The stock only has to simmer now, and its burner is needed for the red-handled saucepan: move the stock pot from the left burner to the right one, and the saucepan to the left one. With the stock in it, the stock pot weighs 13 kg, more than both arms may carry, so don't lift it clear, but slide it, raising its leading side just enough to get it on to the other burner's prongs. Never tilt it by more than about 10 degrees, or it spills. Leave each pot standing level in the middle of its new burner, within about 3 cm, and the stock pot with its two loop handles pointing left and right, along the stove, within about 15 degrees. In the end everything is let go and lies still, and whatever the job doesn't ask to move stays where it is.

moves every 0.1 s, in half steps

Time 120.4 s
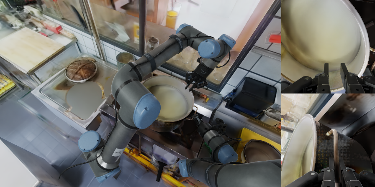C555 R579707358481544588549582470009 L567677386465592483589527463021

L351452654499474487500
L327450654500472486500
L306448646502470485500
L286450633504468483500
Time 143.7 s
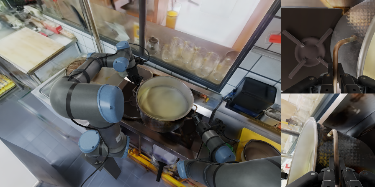C555 R577704359482540590546584472009 L497710414527595482580468449010

R510506496 L508490497
R508504497 L506492499
R508504497 L506492499
R508504497 L506492499
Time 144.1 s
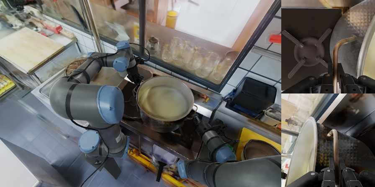C555 R578705358482540590546584472009 L498710414527595482580468449010

R508506497 L506490499
R506504499 L506492499
R506504499 L506492499
R506504499 L506492499
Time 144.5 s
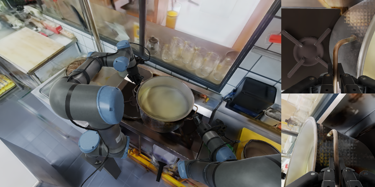C555 R578705358482540590546584472009 L498709413527595482580468449009

R508504497 L506492499
R506504499 L504494500
R506504499 L506492499
R506504499 L506492499
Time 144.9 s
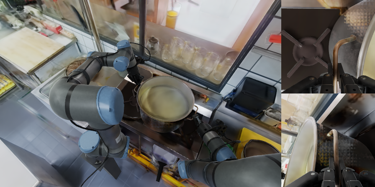C555 R578706358482540590546584472009 L498708413527595482580468449009

R508504497 L506492499
R506504499 L506492499
R508504497 L506492499
R506504499 L506492499
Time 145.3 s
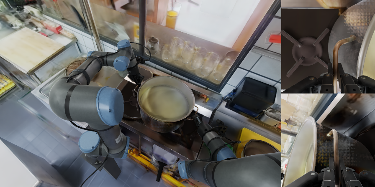C555 R579706358482540590546584472009 L499708413527595482580468449009

R506504499 L504494500
R504502500 L504496500
R504502500 L503496501
R504502500 L503496501
R504502500 L503496501
R504502500 L503496501
R504502500 L503496501
R504502500 L503496501
R504502500 L503496501
R504502500 L503496501
R504502500 L503496501
R504502500 L503496501
R504502500 L504496500
R504502500 L504496500
R504502500 L504498500
R506502499 L506498499
R508500497 L506498499
